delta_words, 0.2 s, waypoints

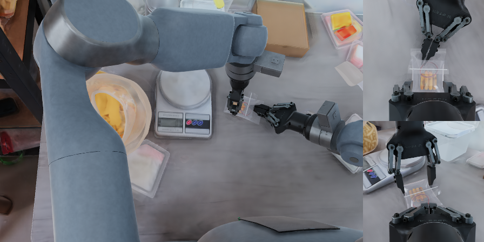R 315 845 353, -62 61 50, 63 0 78, 3. L 269 842 360, 23 97 -8, -30 0 -95, 61. Camera 857, 12 93 33, 99 -13 0

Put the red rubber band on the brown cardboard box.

R tipaway 0 close 3 L right 0 tipaway 0 close 41
